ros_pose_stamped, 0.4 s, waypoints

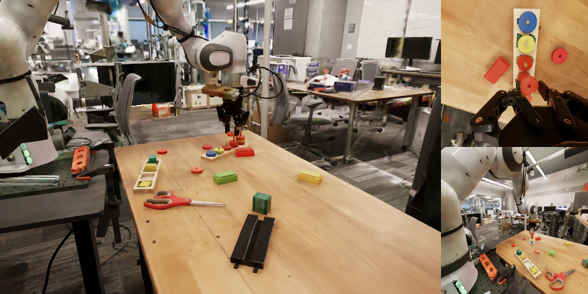R 643 80 71, -1 1 -100, -55 83 1, 36. Camera 329 -934 389, 24 91 -34, 97 -26 0
pose: {position: {x: 0.6429, y: 0.0796, z: 0.0711}, orientation: {x: 0.290, y: -0.957, z: -0.006, w: 0.003}}
gripper: {position: 0.0358}

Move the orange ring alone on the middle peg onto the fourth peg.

pose: {position: {x: 0.6489, y: 0.0798, z: 0.0742}, orientation: {x: 0.294, y: -0.956, z: -0.007, w: 0.000}}
gripper: {position: 0.0238}
